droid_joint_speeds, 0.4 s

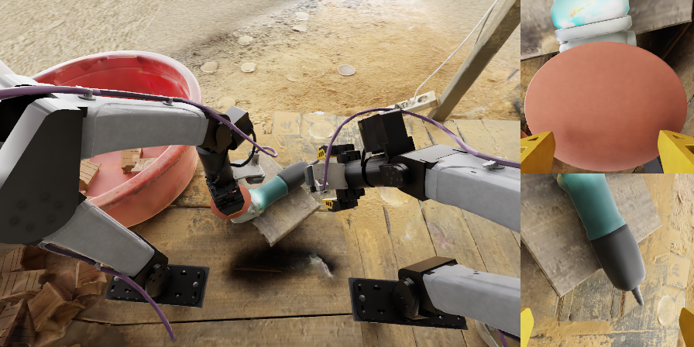R joints 22 67 32 -20 -20 -80, 242 -103 269, 37 51 -78, 84 17 51, 92. L joints -30 89 51 -54 4 31, 201 132 228, -6 -4 -100, -87 -49 7, 65. Camera -79 8 751, 56 7 -82, 8 -100 -4

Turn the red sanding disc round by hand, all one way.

[0.00, 0.00, 0.00, 0.00, 0.00, 0.00, 0.00, 0.01, 0.00, 0.00, 0.00, 0.01, -1.97, 0.30]
